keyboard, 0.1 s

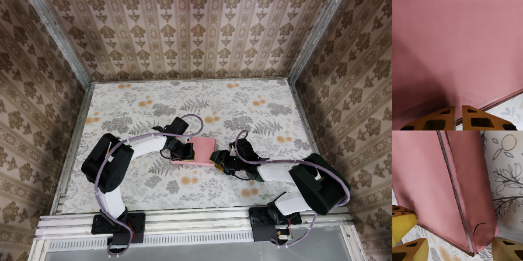R 92 897 380, -70 65 30, 58 76 -29, 45. L -11 894 399, 50 87 -1, 86 -50 -9, 0. Camera 935, 1 86 52, 100 -1 0

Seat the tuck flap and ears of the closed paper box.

-
